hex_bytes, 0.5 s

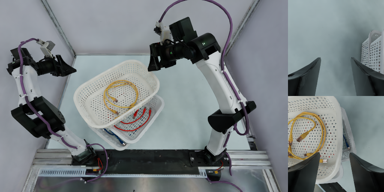R 38 505 450, -63 66 41, 74 34 58, 57. L -399 602 527, 55 45 70, 83 -34 -44, 58. Camera 854, -2 86 51, 100 2 0

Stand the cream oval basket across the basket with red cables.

85D8037AD800808809558800800800800800800550
